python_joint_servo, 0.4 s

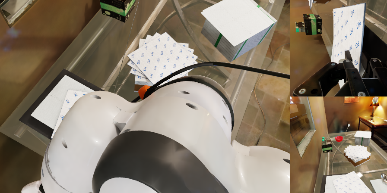R joints 21 45 46 -138 -112 83 71, 369 345 53, 92 -19 -33, -33 3 -94, 22. Camera 151 201 801, 45 -6 -89, -3 -100 6
arm.servo_j([0.361, 0.789, 0.801, -2.403, -1.957, 1.448, 1.239])
arm.gripper.move(0.022)

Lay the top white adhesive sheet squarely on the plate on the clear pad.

arm.servo_j([0.377, 0.798, 0.786, -2.402, -1.977, 1.430, 1.276])
arm.gripper.move(0.010)
